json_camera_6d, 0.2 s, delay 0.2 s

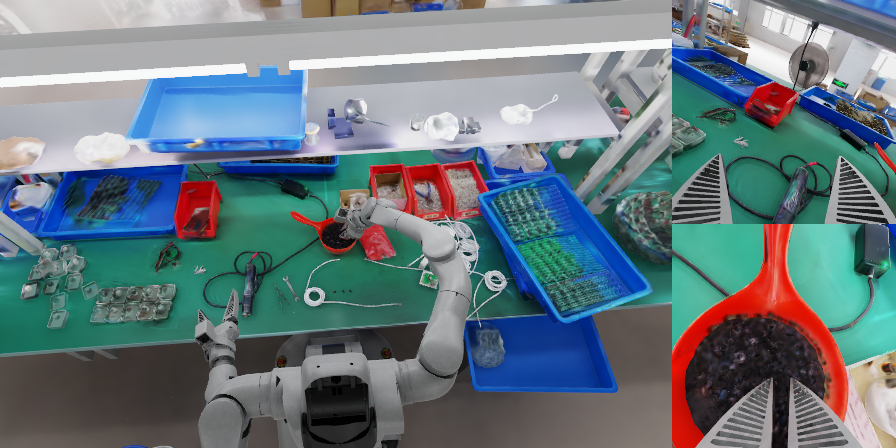R 28 39 1584, -33 26 91, 26 -90 35, 14. L -386 258 1242, -29 -55 79, 86 -52 -4, 119. Camera 1407, -2 -55 -84
{"right": {"position": [0.028, 0.039, 1.584], "rotation": [-0.905, -0.357, -0.230, 0.264, -0.897, 0.355], "gripper": 0.014}, "left": {"position": [-0.386, 0.258, 1.242], "rotation": [-0.429, -0.660, -0.617, 0.855, -0.516, -0.043], "gripper": 0.119}}

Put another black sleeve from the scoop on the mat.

{"right": {"position": [0.027, 0.039, 1.584], "rotation": [-0.906, -0.357, -0.229, 0.264, -0.897, 0.353], "gripper": 0.003}, "left": {"position": [-0.386, 0.258, 1.242], "rotation": [-0.428, -0.660, -0.617, 0.856, -0.515, -0.043], "gripper": 0.119}}
